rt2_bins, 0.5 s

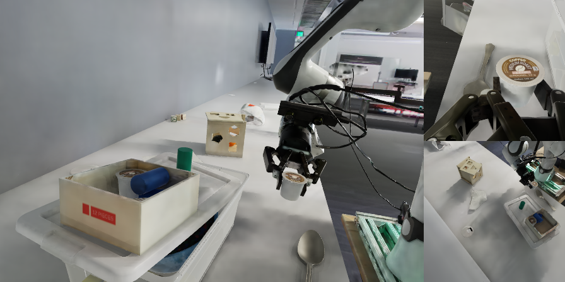R 314 85 106, 0 91 -40, 99 4 10, 45. Camera 354 611 341, 24 -93 -29, -96 -27 7

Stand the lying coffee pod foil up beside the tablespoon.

0 126 127 124 130 131 123 241
